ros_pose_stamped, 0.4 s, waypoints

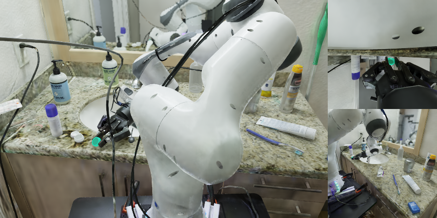R 299 235 19, -68 66 -32, -70 -72 1, 30. Camera -402 46 577, 85 -3 -53, -3 -100 0
pose: {position: {x: 0.2990, y: 0.2348, z: 0.0190}, orientation: {x: -0.751, y: 0.306, z: 0.543, w: 0.217}}
gripper: {position: 0.0297}

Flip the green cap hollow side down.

pose: {position: {x: 0.3170, y: 0.2255, z: 0.0184}, orientation: {x: -0.743, y: 0.319, z: 0.543, w: 0.226}}
gripper: {position: 0.0004}
